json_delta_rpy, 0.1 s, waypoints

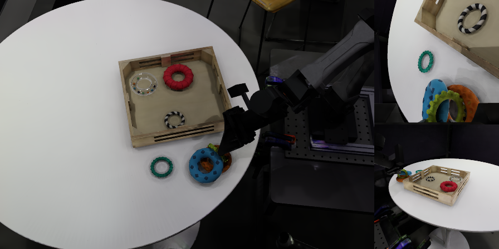R 348 220 68, 80 21 -56, -34 -62 -71, 31. Camera 402 740 1071, 4 -51 -86, -100 -9 0

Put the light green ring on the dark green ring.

{"arm": {"position": {"x": 10.3, "y": 3.5, "z": 7.9}, "rotation": {"roll": 0.5, "pitch": -0.9, "yaw": -0.1}}}
